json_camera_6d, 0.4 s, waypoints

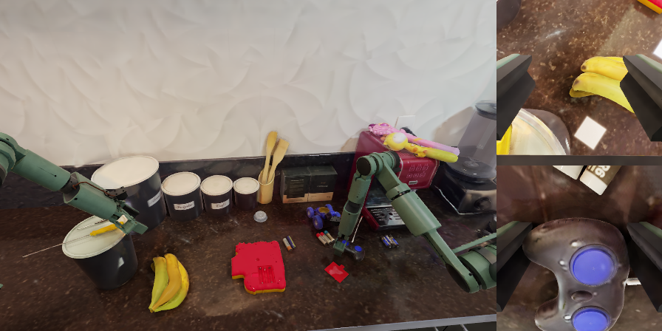R 327 282 828, 0 85 53, 59 -43 68, 59. L -301 153 646, 41 56 72, 62 41 -67, 57. Base. Camera 690, -1 -85 -53
{"right": {"position": [0.327, 0.282, 0.828], "rotation": [-0.807, -0.309, 0.504, 0.591, -0.427, 0.684], "gripper": 0.059}, "left": {"position": [-0.301, 0.153, 0.646], "rotation": [0.668, -0.723, 0.178, 0.621, 0.409, -0.669], "gripper": 0.057}, "base": [0.000, 0.000, 0.000]}

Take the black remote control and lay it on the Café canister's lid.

{"right": {"position": [0.327, 0.284, 0.827], "rotation": [-0.807, -0.309, 0.504, 0.591, -0.427, 0.684], "gripper": 0.018}, "left": {"position": [-0.300, 0.153, 0.646], "rotation": [0.668, -0.723, 0.178, 0.620, 0.409, -0.669], "gripper": 0.058}, "base": [0.000, 0.000, 0.000]}
